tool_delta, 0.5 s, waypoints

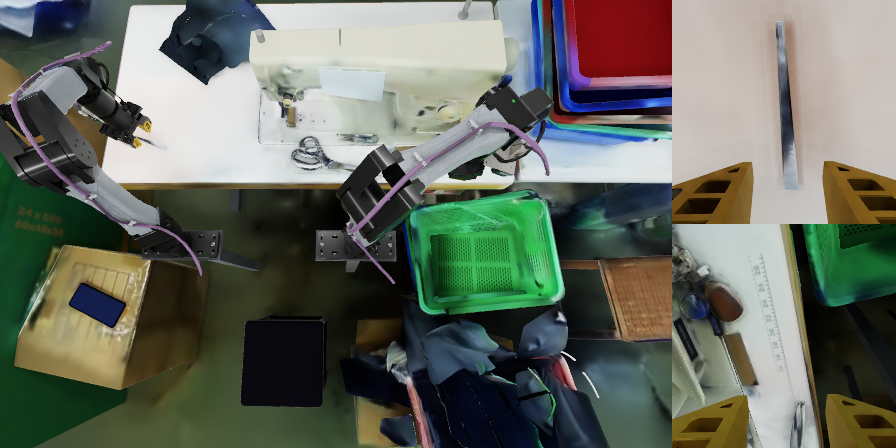R 259 708 287, 2 99 12, -19 12 -97, 34. L -552 830 421, 3 100 -3, 42 1 91, 32. Camera 873, -2 98 20, 100 2 0

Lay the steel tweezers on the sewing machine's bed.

R495507492497497499500 L504496491498504498499
